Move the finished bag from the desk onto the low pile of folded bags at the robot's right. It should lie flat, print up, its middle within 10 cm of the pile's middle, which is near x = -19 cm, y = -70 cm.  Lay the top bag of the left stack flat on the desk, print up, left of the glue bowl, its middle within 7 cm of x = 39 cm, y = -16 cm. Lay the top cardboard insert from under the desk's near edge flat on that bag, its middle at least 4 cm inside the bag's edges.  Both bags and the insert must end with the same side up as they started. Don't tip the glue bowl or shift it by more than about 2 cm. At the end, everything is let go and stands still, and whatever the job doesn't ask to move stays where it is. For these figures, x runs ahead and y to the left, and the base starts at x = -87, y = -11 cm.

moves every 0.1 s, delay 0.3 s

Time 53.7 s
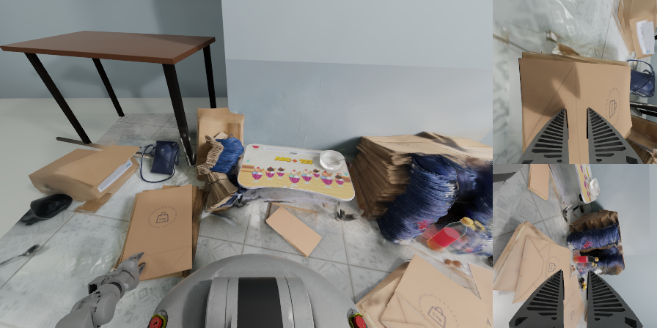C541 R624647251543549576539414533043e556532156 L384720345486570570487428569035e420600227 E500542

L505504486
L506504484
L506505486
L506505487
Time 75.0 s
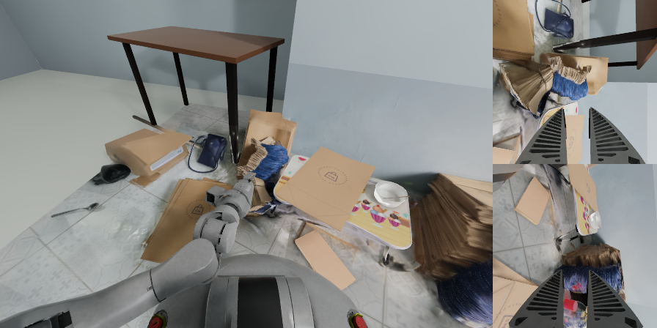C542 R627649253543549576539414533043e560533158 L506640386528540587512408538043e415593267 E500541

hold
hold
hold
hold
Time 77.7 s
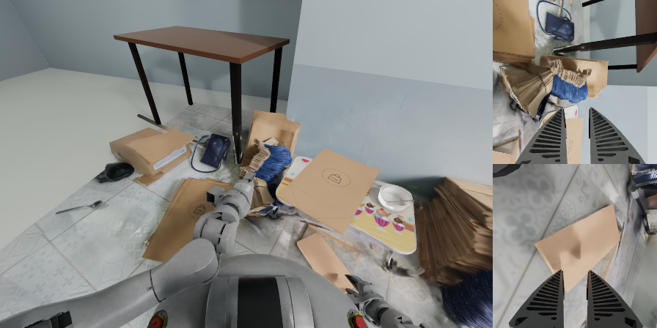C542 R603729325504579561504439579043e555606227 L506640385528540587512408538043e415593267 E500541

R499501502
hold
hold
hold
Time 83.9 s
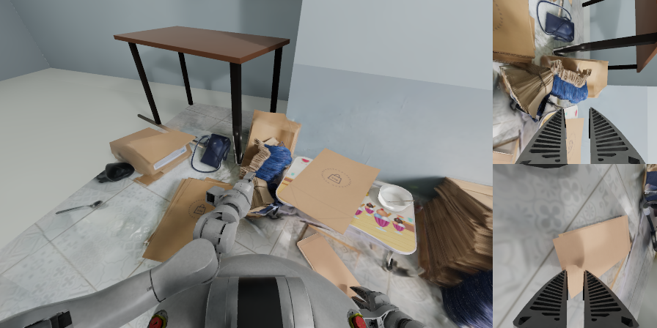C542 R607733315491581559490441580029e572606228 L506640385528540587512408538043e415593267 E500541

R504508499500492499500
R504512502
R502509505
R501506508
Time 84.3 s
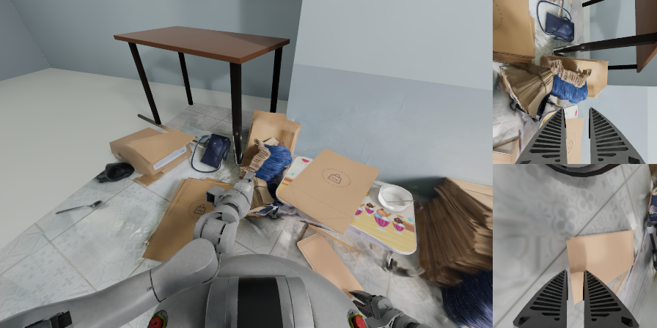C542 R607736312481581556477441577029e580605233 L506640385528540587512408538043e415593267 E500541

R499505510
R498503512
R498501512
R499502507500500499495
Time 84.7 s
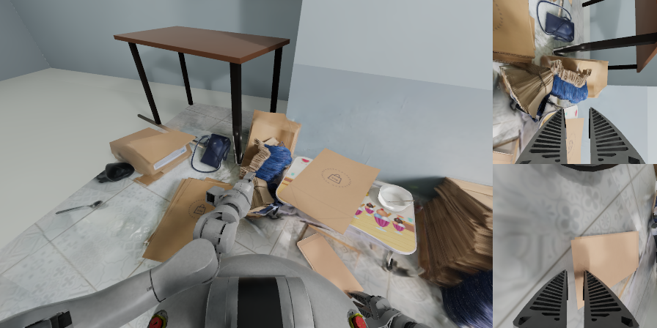C542 R607739313481581556476441577029e582605239 L506640385528540587512408538043e415593267 E500541

R500505502500500499495
R500504500500499499490
R501501502500499499490
R502501501500499499490
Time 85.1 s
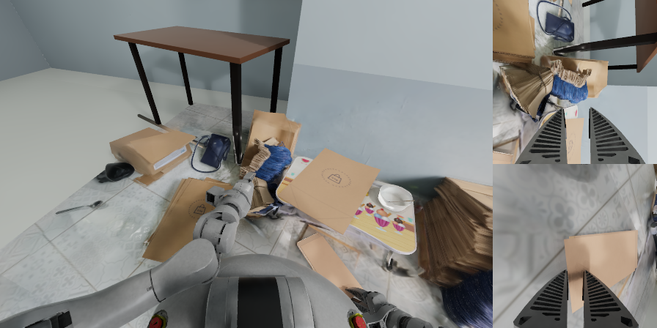C542 R606740316481581556477441577025e582605242 L506640385528540587512408538043e415593267 E500541

R501501500500499499490
R501501499500499499490
R501502499499500499495
R501502498499500499495
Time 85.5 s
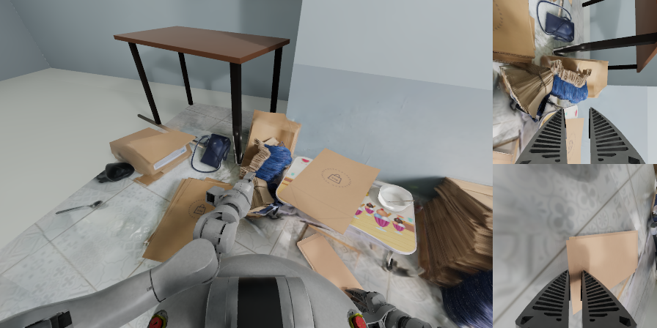C542 R606740317481580556476440577020e582605243 L506640385528540587512408538043e415593267 E500541

R501500497500500500495
R502499496500500500505
R503497494
R503495493
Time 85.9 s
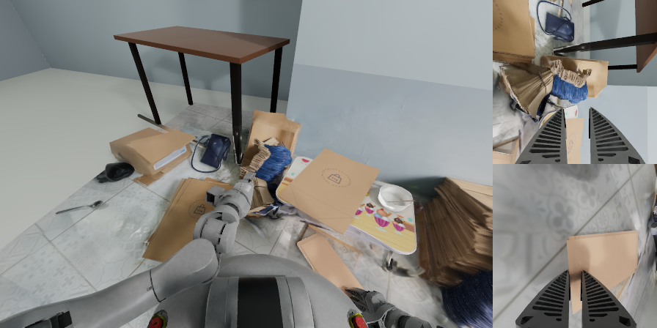C542 R606740317481580556476441577020e582605243 L506640385528540587512408538043e415593267 E500541

R502493491
R501492491
R500491493
R499490496501500501500
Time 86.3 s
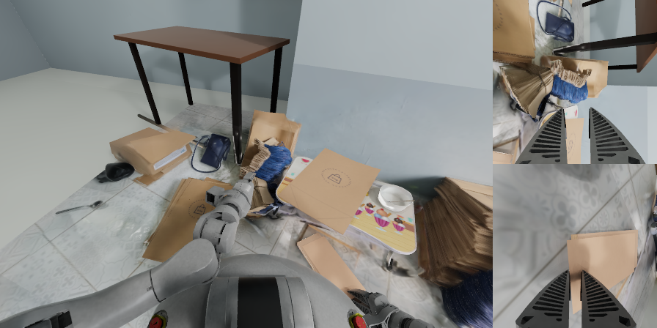C542 R607739315482581556475441577019e582605239 L506640385528540587512408538043e415593267 E500541

R498489498503500501505
R498488499503500501500
R498486500504500501500
R498484501504500501505
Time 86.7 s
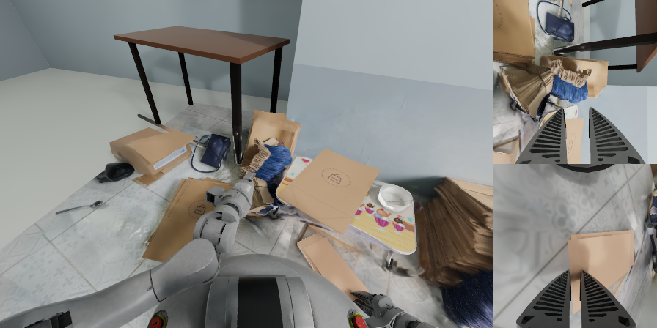C542 R608735313482580557475440576017e581605233 L506640385528540587512408538043e415593267 E500541

R497482501504500502500
R497481502505499502505
R497480503505499501500
R498479504505500501505
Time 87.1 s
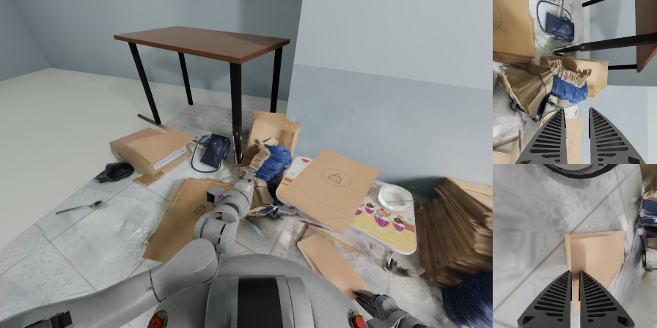C542 R608729314481577561475436573013e581605228 L506640385528540587512408538043e415593267 E500541

R496477505505500501500
R495475506506499501505
R494474507507499502500
R494474508507500502505
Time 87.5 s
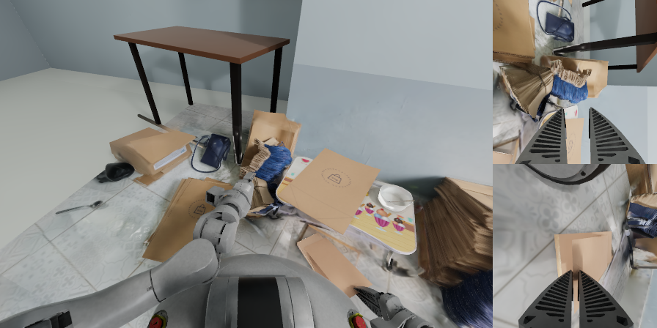C542 R607722316480572566475431568009e580604222 L506640385528540587512408538043e415593267 E500541

R494474510507500502500
R493474511507499502505
R494475512507499501500
R494476513507500501505
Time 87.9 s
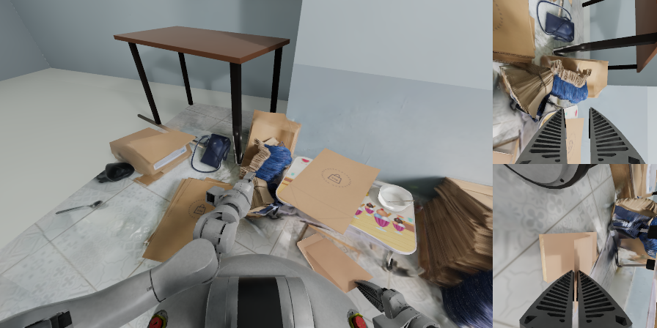C542 R605712319478566572476425561005e579603217 L506640385528540587512408538043e415593267 E500541

R496485508504500501500
R500494503
R501497501501501500505
R501497501
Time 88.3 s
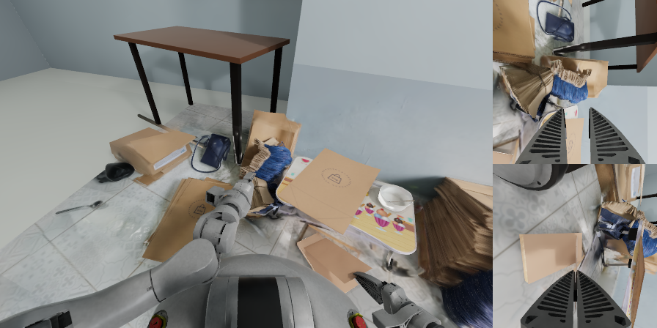C542 R603703323476559577476420554002e578602214 L506640385528540587512408538043e415593267 E500541

R502498501
R502498502
R502498502
R501498502
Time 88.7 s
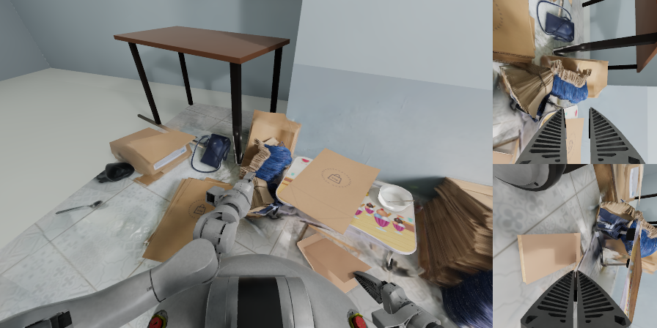C542 R602703323476559577476419554001e577602214 L506640385528540587512408538043e415593267 E500541

hold
hold
hold
hold
R502495491
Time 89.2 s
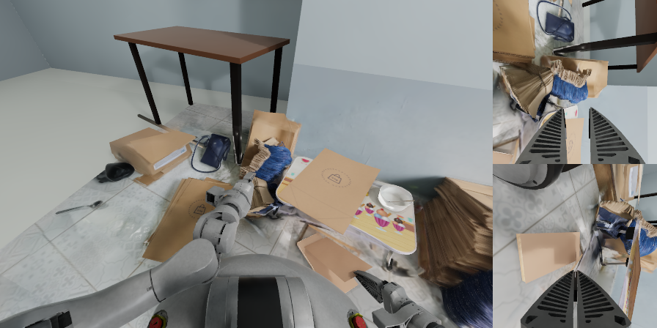C542 R603702323476558578476419554001e578602213 L506640385528540587512408538043e415593267 E500541

R504489483500500501500
R506480466499500502500
R508472455499500503500
R509471448498500503500
R508471448498500502500
R508471448498500502500
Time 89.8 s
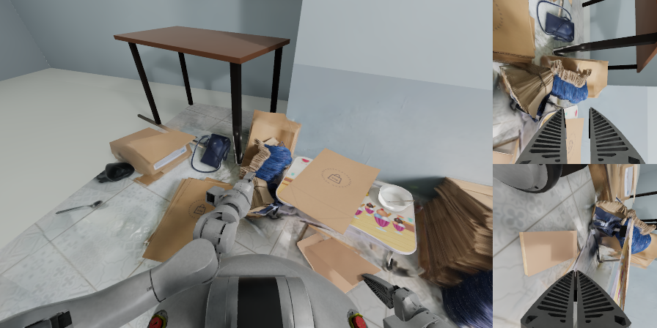C542 R607694316477557579478418553001e578599206 L506640385528540587512408538043e415593267 E500541

R508470448498501503500
R508470448498501503500
R508470448498500502500
R503466468505500504500
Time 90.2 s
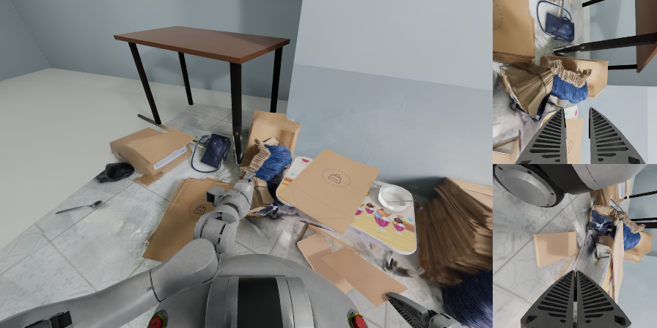C542 R612681298477557579481418554001e579591192 L506640385528540587512408538043e415593267 E500541

R497461487513499505500
R496462494516499505500
R499462495516499505500
R496461507508500503500e502489491
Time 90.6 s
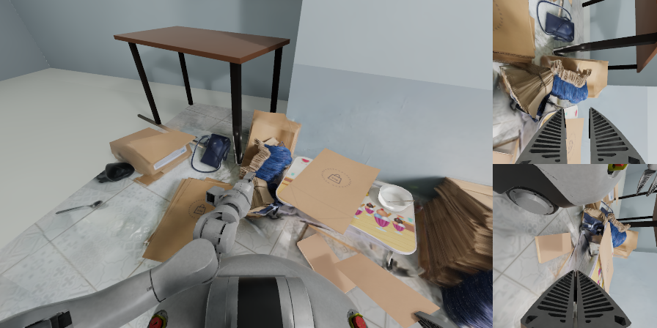C542 R615665284475550583486413548001e580582182 L506640385528540587512408538043e415593267 E500541

R492458520
R491473513
R492494501
R496502498
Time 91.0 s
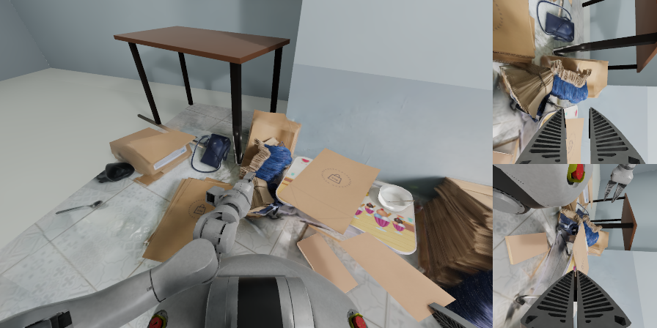C542 R615648287474534590490406532001e581579179 L506640385528540587512408538043e415593267 E500541

R497502498
R497502498
R497502498
R498501498
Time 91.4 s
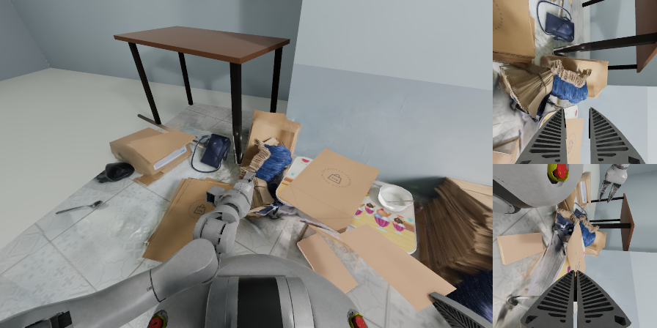C542 R614643289473534590490406532001e580577177 L506640385528540587512408538043e415593267 E500541

R499501499
hold
hold
hold
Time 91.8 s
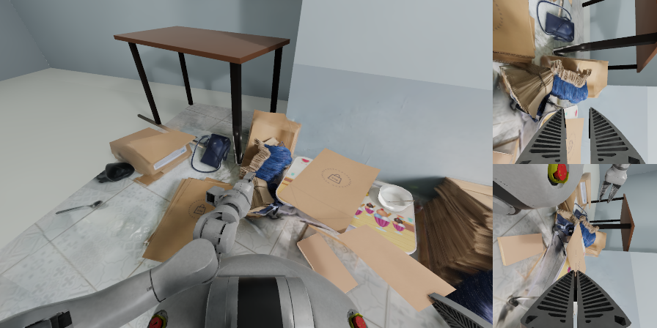C542 R613643289473534590490406533001e580577178 L506640385528540587512408538043e415593267 E500541

R498502509501499501500e504504504
R494506534503498501500e510513515
R489507568505497502500e517524530
R486506597507497501500e524531544
R483504616507496501500e529533557
R484501623504496499500e533529567
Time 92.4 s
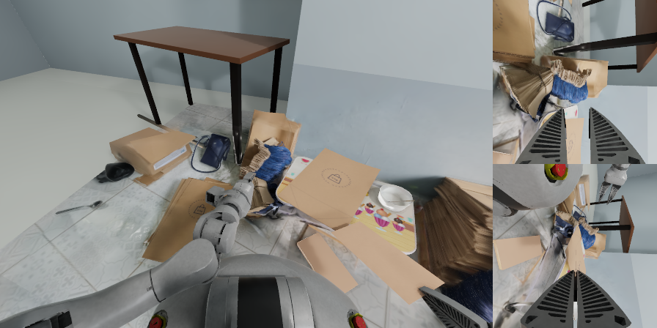C542 R611646297470532590492405531001e583581182 L506640385528540587512408538043e415593267 E500541

R488497623501497497500e534522572
R495494613499498495500e532513570
R505494599498500493500e531504566
R514492581497501492500e527497556
